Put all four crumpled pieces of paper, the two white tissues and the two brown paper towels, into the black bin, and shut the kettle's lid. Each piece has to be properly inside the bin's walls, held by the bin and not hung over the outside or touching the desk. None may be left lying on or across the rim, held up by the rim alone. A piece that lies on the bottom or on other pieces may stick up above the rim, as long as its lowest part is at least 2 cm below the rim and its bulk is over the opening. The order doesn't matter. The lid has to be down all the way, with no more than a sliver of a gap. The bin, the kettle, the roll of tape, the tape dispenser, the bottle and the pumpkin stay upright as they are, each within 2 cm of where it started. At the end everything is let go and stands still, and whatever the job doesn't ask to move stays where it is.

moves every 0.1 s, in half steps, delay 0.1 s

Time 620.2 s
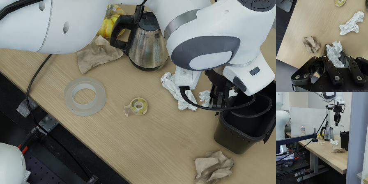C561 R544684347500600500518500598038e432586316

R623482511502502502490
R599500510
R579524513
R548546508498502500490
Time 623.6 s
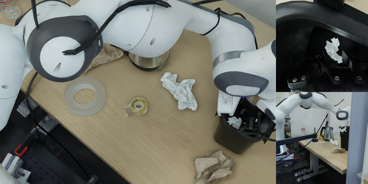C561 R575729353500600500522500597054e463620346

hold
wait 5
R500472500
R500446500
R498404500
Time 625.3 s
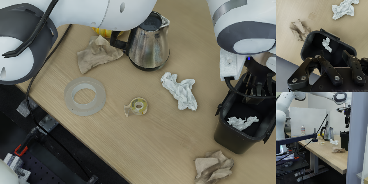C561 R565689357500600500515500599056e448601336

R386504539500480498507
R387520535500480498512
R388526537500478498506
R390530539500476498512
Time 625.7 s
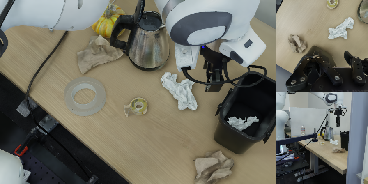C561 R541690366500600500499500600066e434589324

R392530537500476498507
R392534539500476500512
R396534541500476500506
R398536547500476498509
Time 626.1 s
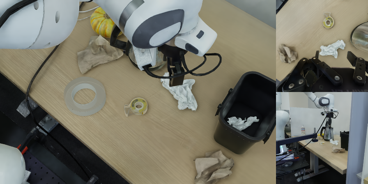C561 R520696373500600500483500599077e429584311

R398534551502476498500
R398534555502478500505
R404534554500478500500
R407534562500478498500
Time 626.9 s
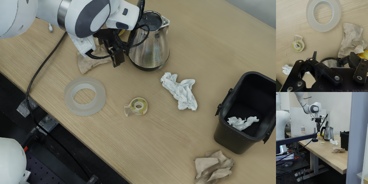C561 R476711399500600500448500585088e423584312

R430532581500488500500
R451524566500492502500
R466516552500494502500
R489506525
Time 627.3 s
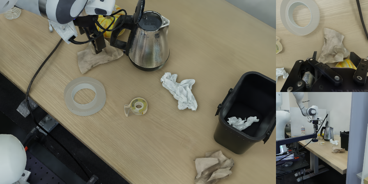C561 R462717414500600500441500581088e419586324

R498500508
R504500498
hold
hold
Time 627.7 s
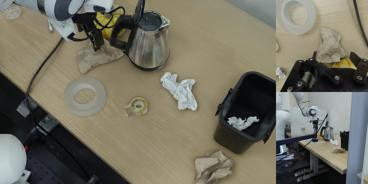C561 R461718416500600500440500580088e418587327

hold
R498522498502502498500
R492544496504502494500
R488568497508502490500
R486572499508502490500
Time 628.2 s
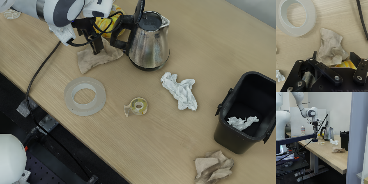C561 R460723415502600501441500581088e417588329

R494564500506502496500
R498558502
R502546506
R502540506
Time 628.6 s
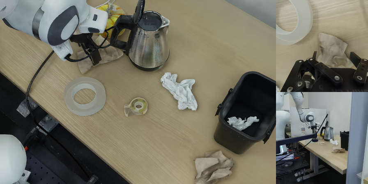C561 R458736415505600504442500581088e415591337

R502528506
R504522504
R502508504500500498485
R500502504500500498485
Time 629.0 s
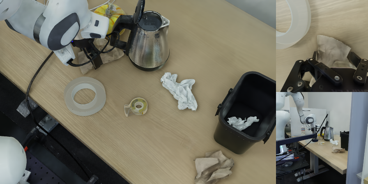C561 R459741415505600504442500581086e415594342

R500496502500500500470
R502494500500500500474
R502492500500500500460
R500492500500500500460
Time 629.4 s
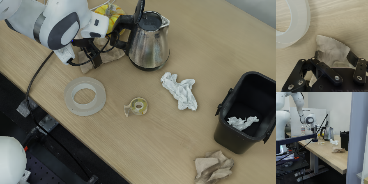C561 R459741416506600504442500581081e415594342

R500494498500500500460
R500494498
hold
hold
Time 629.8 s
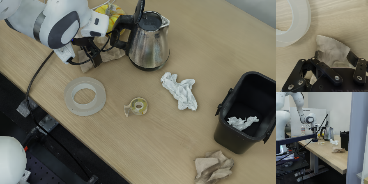C561 R459739416505600505441499581081e415593341

hold
hold
hold
hold
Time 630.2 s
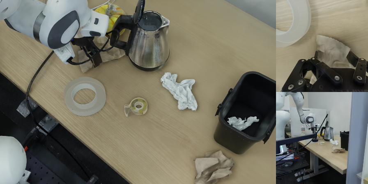C561 R459739415505600505441499581081e415593341

R490498496498506500490
R482498493498512500490
R463494486500520500490
R453494480502526500490
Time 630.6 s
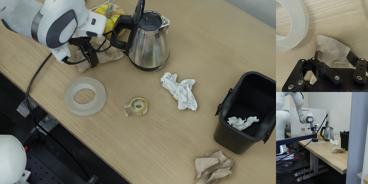C561 R456739415506600503447500585081e414592340

R445496476502530498490
R445502478500530498490
R459508482500524498490
R469510487500518500490
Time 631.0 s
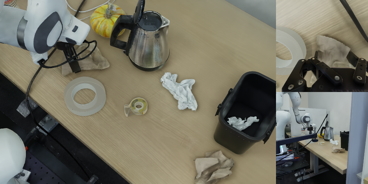C561 R445739410507600502466500594081e411590336

R486512493500512500490
R490510496500506500490
R498508500502502500514
R498504502502500500507
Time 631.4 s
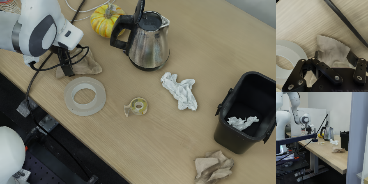C561 R442741408507600501473501596081e410590336

R500500502500500500507
hold
hold
hold
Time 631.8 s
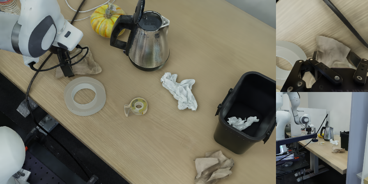C561 R442741409507600502473500596087e409590336

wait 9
R498482498
R496464498
R496446498502512502500
R498446496502524504500
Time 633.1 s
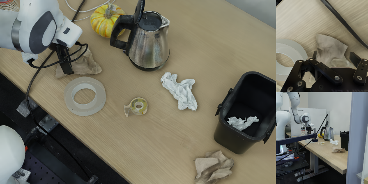C561 R442737409507600502475500597087e411589332

R510454498500540502487
R514456499500554502487
R522458505500564504472
R524460503500568504482
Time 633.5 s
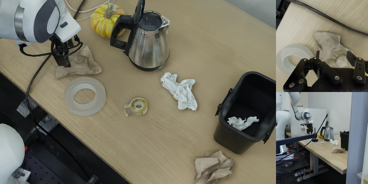C561 R444727409506600501509499600074e416586324

R530464505500570504473
R532466507502570504483
R534468506502566504492
R534470504502562506500
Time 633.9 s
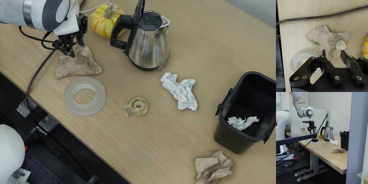C561 R452720410503600500558499582046e418585321

R532474507500550504500
R532476507500540504500
R518486505500522502500
R502496502
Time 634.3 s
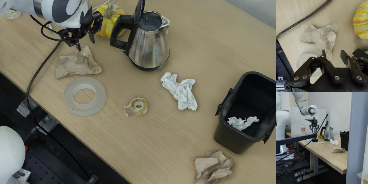C561 R458715411501600500581500559046e420585320

R492504500
R496502500
hold
hold
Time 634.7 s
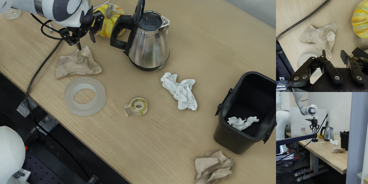C561 R459714412500600500582500557046e420585320

R504522502
R508542502
R512562503
R508562506500498500500
R504554506
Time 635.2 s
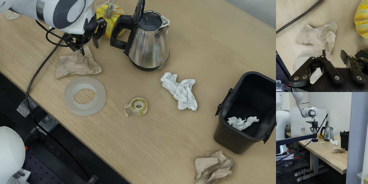C561 R460721412501600499583500556046e417587327

R502548504
R500540504
R500534502
R500524502
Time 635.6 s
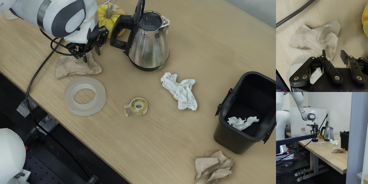C561 R461732412500600499582500557046e413591336

R500518504
R498506504502498502460
R500502502500498500460
R500498500500500500460
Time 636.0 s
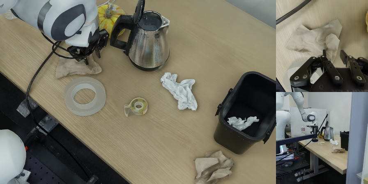C561 R461736412500600500582500558038e413592340

R498498500500500500467
R498498500500500500478
R498498500500500500488
R500500500500500500489
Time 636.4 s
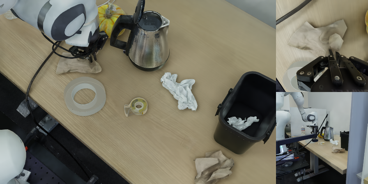C561 R461735412500600500582500558011e413592339

R500500500500500500489
R500474498500500500489
R500448498500498500490
R506410494500486502490
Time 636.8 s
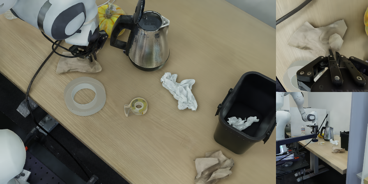C561 R461733412501600500581499558011e414591336

R513394487500476502490
R535392472500470500490
R546396464500466500490
R566414451498460500490
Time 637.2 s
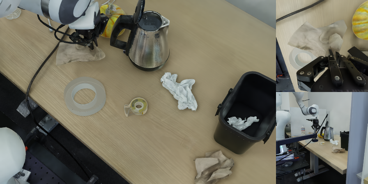C561 R464714410500600501572500570011e420585320

R576424449498456500490
R586442442500454498490
R587452440500452500490
R591464434500450500490
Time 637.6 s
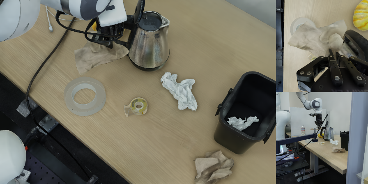C561 R482697398500600500542500591011e428583302

R593468436500448500490
R593476436500446500490
R595480434500444500490e508502490
R599482436500444500490e504502502
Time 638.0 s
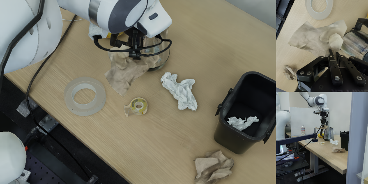C561 R501691384500600500504500600011e432584294

R597482438500446500490
R600484442500446500490
R600482446500446500490
R590488454498454502490
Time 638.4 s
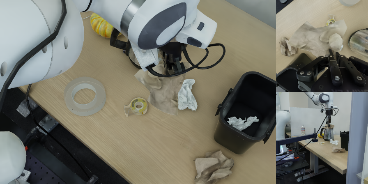C561 R519689371501600500468500595011e433585294

R563488473500472500490e493498570
R555482482500474498490e511504532
R547490480500476500490
R577492467502468504490
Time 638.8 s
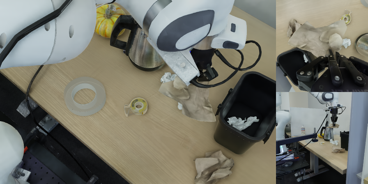C561 R535686363501600499443501582011e436586303

R604488459502458502490
R623480469500458500490
R618476487498460500490
R608484501498466500490
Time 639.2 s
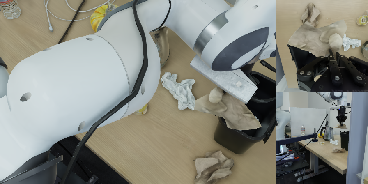C561 R555684356500600501421500562011e456596290

R606494499500474500490
R576514497500482500490
R546524502500486500490
R518514501500494498490
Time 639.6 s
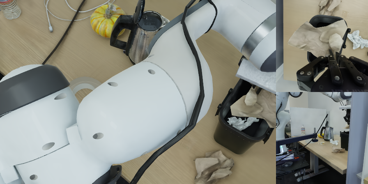C561 R573686356499600500412499547011e471608291

R510498500
R502490500
R500492502
R500494500e504506494
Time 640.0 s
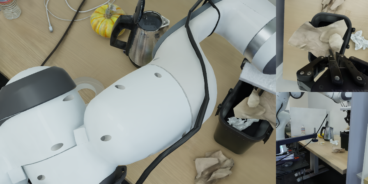C561 R575688356500600500411500546011e473610292

Re504506494
hold
hold
hold
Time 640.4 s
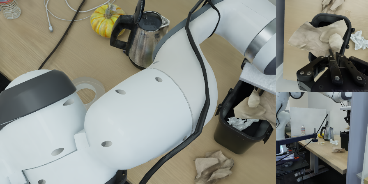C561 R574687356500600500411500546011e473610291

hold
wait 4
R498524504
R498546506
R502568506
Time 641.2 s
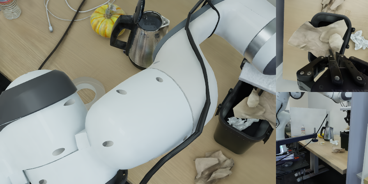C561 R574690356500600500411500546011e474611291

R506568500
R508562498
R508560498
R508552498
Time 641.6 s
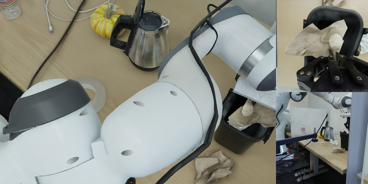C561 R575703356500600501411500546011e477615289

R506546498
R504536498
R504532500
R504524500
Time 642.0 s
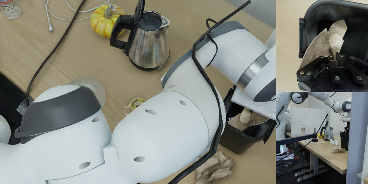C561 R576712356500600501411500546011e479618289

R504516500
R502506498498500500514e506510496
R500500500498500500514e504508496
R500498500500500500514
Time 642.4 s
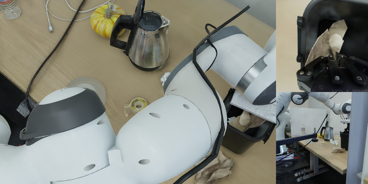C561 R576715356500600500411500546015e480620289

R500498498500500500505
hold
hold
hold
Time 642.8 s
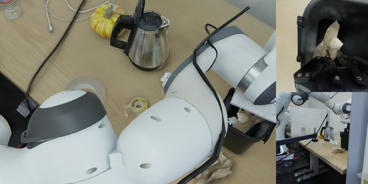C561 R576715356500600500411500546025e480620288

hold
hold
hold
hold
R500476500
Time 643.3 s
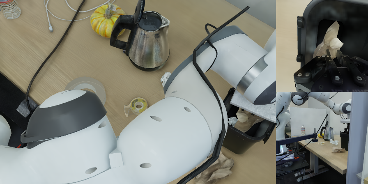C561 R576715356500600500411500546025e480620288

R500454500
R498416500
R498398500502502502500
R492400490502512502500
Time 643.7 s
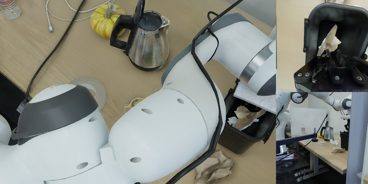C561 R577703356501600500411501546025e477616289

R485414481500518502500
R472448465500522500516
R466466455502522500516
R451500436502528500536e448460448
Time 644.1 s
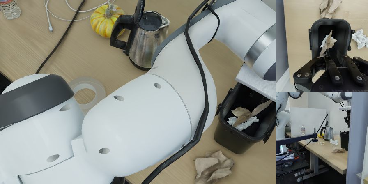C561 R574688352500600499417500556027e472610289

R445518426502534500526e440458445
R436544421502538500540
R438552421502542498536
R441562429500542498530
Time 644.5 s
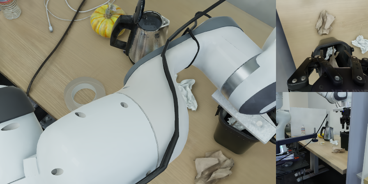C561 R562692335499600500437500577062e459600279

R445568434500540498520
R458580450502534500511
R468586457502528498500e495504478
R485574479500520498500
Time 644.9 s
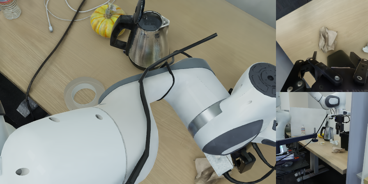C561 R552707321499600500461500592087e451595276

R494558492500512498500
R504526502
R504506504
R504496502
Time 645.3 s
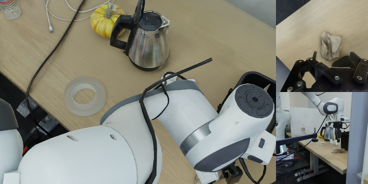C561 R550717319500600500468500595087e453598274

hold
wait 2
R498518500
R496540500
R498562504
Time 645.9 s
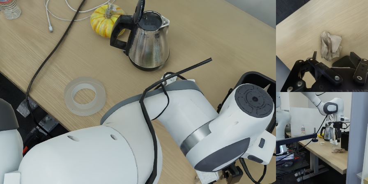C561 R550717319500600500468500595087e453598274

R500566506
R502556502
R502550500
R502540500
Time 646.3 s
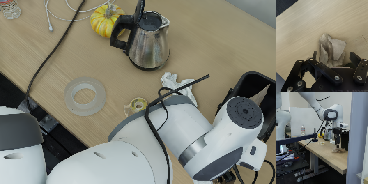C561 R549731319500600500468500595087e459603272

R502536502
R504524502
R504520502
R504510502500500500460
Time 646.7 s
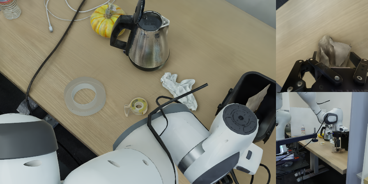C561 R549737319500600500468500595087e462606271

R502502502500500500460
R504496502500500500460
R500494502500500500460
R500494500500500500460
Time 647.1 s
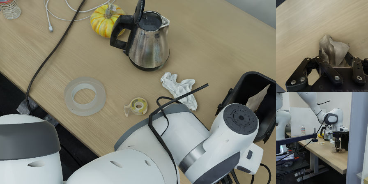C561 R549737320500600500468500595058e463606271

R498494500502500500460
R496498500502500500460
R496500500500500500465
R498502502500500500466
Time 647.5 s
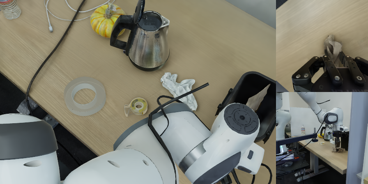C561 R549736319500600500468500595034e462606271

R498502502500500500466
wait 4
R500476500
R500452500
R498414498
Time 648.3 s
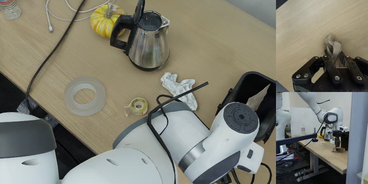C561 R550734320500600500468500595034e461604272

R496396498
R496384500
R496382498
R496384500500492502490
